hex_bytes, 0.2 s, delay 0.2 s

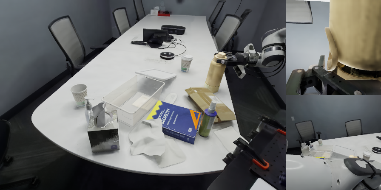R 448 386 955, -98 5 18, -18 3 -98, 88. Camera 606, 1 57 82, 100 -2 0

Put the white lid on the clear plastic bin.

7C28027CE800800800000
